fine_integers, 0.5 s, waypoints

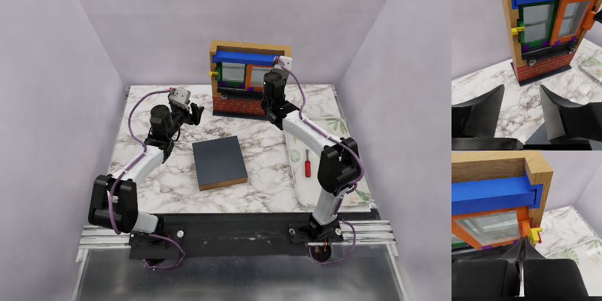R 527 -169 278, 94 -30 -13, -30 -95 2, 0. L 432 152 254, 87 -49 -3, -49 -87 0, 60. Camera -167 47 949, 50 -1 -87, -2 -100 0
52705,-16875,27835,21847,-3158,19159,0,43220,15164,25412,19653,-5159,19006,5972

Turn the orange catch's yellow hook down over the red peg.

52099,-18773,29182,21640,-3443,19584,0,43206,15155,25494,19694,-5150,18981,6030
